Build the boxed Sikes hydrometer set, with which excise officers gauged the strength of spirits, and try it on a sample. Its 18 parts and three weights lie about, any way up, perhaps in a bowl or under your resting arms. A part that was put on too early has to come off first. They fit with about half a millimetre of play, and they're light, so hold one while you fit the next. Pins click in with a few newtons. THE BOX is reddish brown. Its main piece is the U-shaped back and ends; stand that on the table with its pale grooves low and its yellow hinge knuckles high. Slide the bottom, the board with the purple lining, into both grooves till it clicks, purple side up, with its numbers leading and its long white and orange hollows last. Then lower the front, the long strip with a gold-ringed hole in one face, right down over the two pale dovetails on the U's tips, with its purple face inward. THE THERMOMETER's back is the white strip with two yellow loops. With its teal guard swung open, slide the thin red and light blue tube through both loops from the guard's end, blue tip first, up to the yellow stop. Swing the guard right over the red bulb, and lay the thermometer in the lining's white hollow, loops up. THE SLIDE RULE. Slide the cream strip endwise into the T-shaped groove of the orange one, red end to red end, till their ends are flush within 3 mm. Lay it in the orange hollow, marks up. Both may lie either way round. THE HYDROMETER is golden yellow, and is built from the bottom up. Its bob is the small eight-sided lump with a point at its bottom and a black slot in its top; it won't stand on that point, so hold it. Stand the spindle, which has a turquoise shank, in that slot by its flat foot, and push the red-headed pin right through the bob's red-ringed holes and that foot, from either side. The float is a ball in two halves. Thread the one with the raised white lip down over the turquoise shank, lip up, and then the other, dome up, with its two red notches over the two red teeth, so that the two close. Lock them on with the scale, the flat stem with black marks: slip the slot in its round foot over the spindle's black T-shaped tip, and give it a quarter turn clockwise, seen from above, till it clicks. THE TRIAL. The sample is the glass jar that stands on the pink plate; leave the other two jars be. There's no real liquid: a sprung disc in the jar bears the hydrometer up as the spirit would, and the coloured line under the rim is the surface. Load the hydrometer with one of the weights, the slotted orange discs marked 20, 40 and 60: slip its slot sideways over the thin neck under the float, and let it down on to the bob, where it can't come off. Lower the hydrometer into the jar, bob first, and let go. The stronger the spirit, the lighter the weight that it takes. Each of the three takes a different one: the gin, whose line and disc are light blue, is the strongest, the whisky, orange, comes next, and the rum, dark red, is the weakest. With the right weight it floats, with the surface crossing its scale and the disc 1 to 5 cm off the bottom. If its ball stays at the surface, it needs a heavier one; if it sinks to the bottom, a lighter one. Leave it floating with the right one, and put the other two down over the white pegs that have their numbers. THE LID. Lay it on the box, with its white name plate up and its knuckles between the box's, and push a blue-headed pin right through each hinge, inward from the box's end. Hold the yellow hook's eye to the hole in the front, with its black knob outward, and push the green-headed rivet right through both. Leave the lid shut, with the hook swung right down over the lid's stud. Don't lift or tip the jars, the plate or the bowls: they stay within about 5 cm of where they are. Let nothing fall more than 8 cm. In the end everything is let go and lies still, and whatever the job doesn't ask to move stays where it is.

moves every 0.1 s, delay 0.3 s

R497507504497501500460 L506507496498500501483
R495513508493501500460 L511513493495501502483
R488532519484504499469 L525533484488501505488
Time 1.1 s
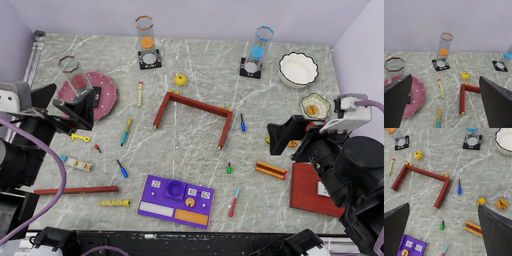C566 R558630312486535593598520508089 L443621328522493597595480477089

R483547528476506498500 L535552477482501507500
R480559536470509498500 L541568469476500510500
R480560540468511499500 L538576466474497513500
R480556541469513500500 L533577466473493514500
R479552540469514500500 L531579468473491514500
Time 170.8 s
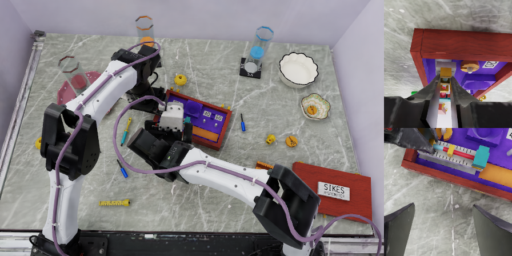C566 R492693329505563577600500494075 L488699350520598495527500596013

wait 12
L499501499
L498503499500500499490
L498503499
hold
L501496503
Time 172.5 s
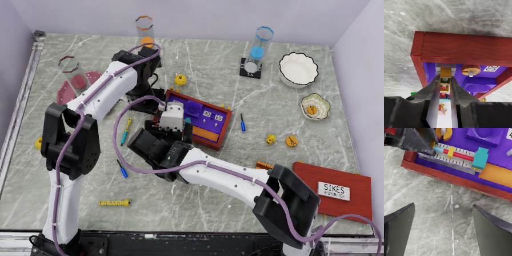C566 R492693329505563577600500494075 L487700349519598493527501596013

L502496503
L502496503
L502496503
L502496502
L501496502
L501496501
L500496500
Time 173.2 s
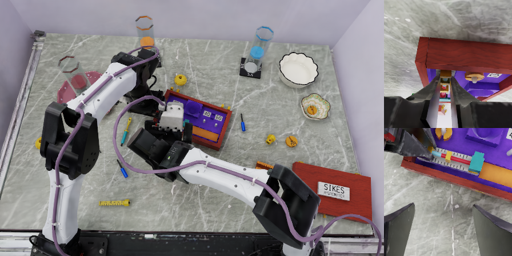C566 R492693329505563577600500494075 L487701349520598493526501596013

L500496499
L500497499
L500498499
hold
hold
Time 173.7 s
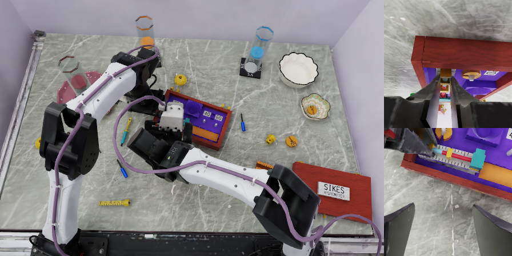C566 R492693329505563577600500494075 L487700350521598494526500596013

hold
L500503499
L500505498
L500508498
L500510498
L501508499
L501506501
L501505502
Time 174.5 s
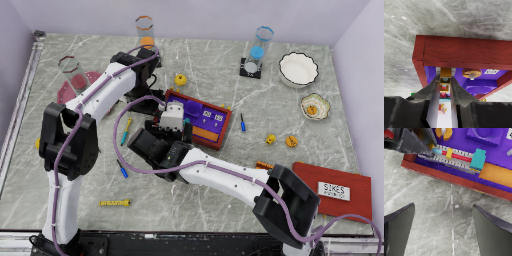C566 R492693329505563577600500494075 L487701349521598494527501596013

L501505502
L501505502
L501505502
L501505501
L500505501
L501503502
L501502503500501500490
L502501504
L503500506501501499490
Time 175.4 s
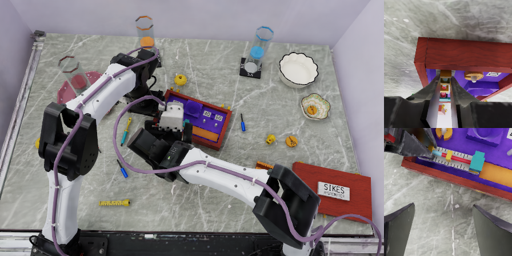C566 R492693329505563577600500494075 L487701349521598494527501596013

L503500506
L503500506
L503500505
L502500504
L502500504
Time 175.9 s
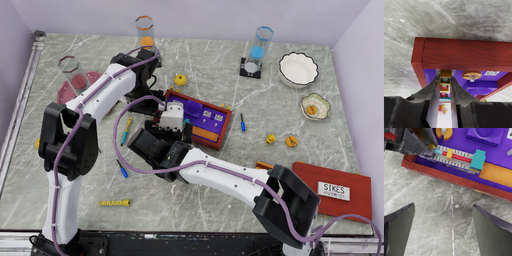C566 R492693329505563577600500494075 L487701350521598495527499596013

L502500503
L502501502
L501503500
L500505497
L499504496497500501490
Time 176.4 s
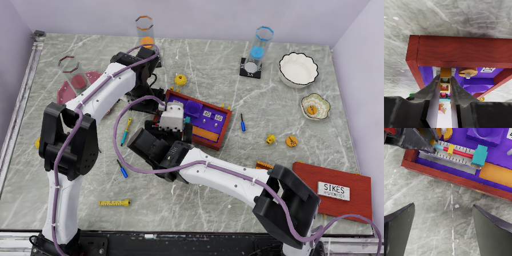C566 R492693329505563577600500494075 L488700351522598497527497596013

L499503494
L498504494497500501490
L498504494497500501490
L498504494
L498504494497500501490
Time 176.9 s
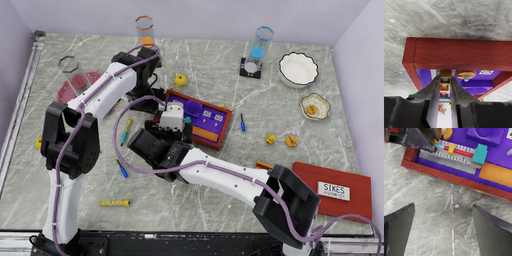C566 R492693329505563577600500494075 L488701351522598496528498596013

L498504494497500501490
L498504494497500501490
L498504494
L498504494
L498504495
L498504495
L498504496
L498504496
L498504497
L498504497
L497503495
L496503494497500501490
L496502492496500501490
L495501490496500502490
L496501491496500502490
L496502493497500502490
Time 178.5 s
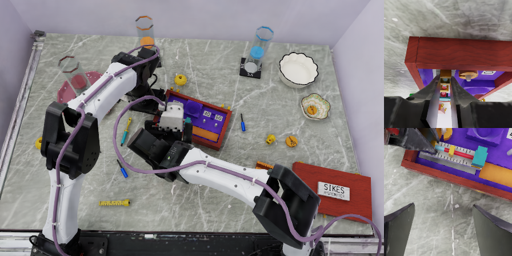C566 R492693329505563577600500494075 L488701350522597495528499596013

L496501493497500502490
L497502494497500502490
L497501496
L497500496
L497500497
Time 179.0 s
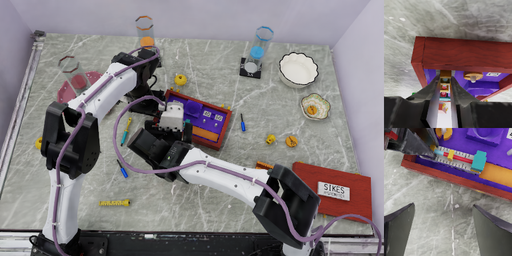C566 R492693329505563577600500494075 L488701349522597492528501596013

L497500496
L498501498
L499502499500500501490
L500502500
L500503502501500500490
L500502502
L500503502
L500503502
L500503502
L500503502
L500502502
L500502502
L500502502
L500499501
L500493501
L499491501500500499490
L498488501500501498490
L499488501
L498489501
L498489501
L498489501
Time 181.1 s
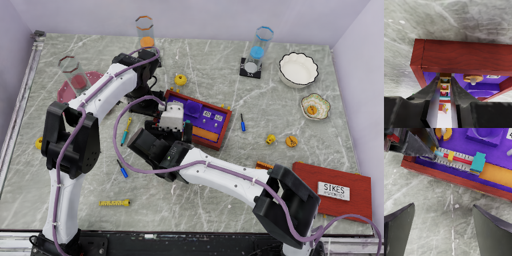C566 R492693329505563577600500494075 L488702349522597492528501596013

L498489501
L498489501
L498489502
L500490502
L502492503
L505494507504499498490
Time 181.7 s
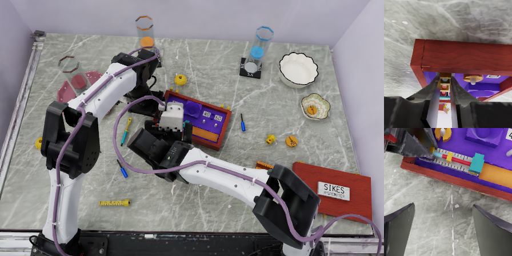C566 R492693329505563577600500494075 L486701348521597491529503596013

L506494511505499497490
L506494511506499497490
L506494511506499497490
L505496509505499498490
L504496506503499498490
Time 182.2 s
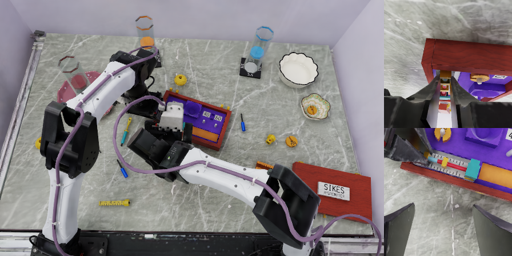C566 R492693329505563577600500494075 L485701347520597488529506595013

L502496503
L502497501
L501497500
L500497499
L500497499
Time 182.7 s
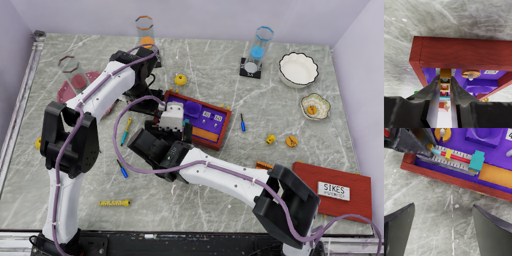C566 R492693329505563577600500494075 L487700349523597492529501596013

L500498499
L500498499
L500498499
L500498499
L500498499
L500499498
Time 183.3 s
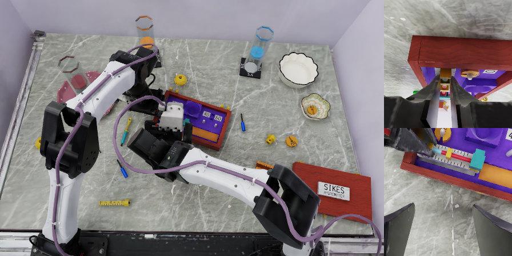C566 R492693329505563577600500494075 L487700349523597492529501596013

hold
L499501498
L499501498
L499502498
L499502498
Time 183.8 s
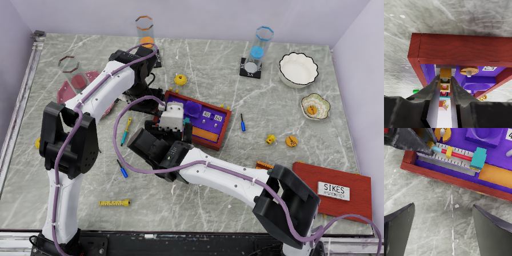C566 R492693329505563577600500494075 L487699349523597493528500596013

L501502498502500500490
L502503496505500499490
L503502497510499497490
L503501503514498495490
L505501509515498495490
L506502514513499496490
L506506514509500498490
L506509512506500499490
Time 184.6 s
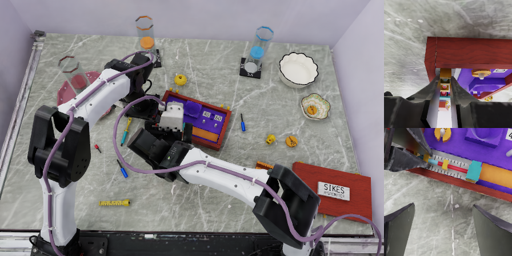C566 R492693329505563577600500494075 L485700345526597499527494596013

L504509508504500499490
L503508505
L503507504
L503505505
L500505504
